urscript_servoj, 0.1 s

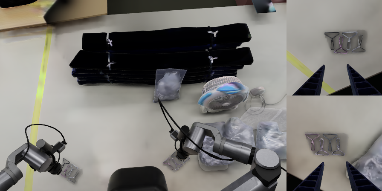R joints -59 -79 67 -122 -78 71 -67, 283 -260 102, 3 7 -100, 59 -80 -4, 49. L joints -31 97 -48 -117 80 63 89, 267 397 106, 4 2 -100, -59 -81 -4, 50. Camera 50 -44 1299, 44 -2 -90, -8 -100 -1
servoj([-1.0328, -1.3844, 1.1675, -2.1335, -1.3538, 1.2390, -1.1657]) # right
rq_move(134) # right
servoj([-0.5453, 1.6934, -0.8395, -2.0491, 1.4001, 1.0936, 1.5462]) # left
rq_move(131) # left

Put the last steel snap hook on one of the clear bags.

servoj([-1.0269, -1.3922, 1.1461, -2.1436, -1.3630, 1.2508, -1.1674]) # right
rq_move(133) # right
rq_move(130) # left
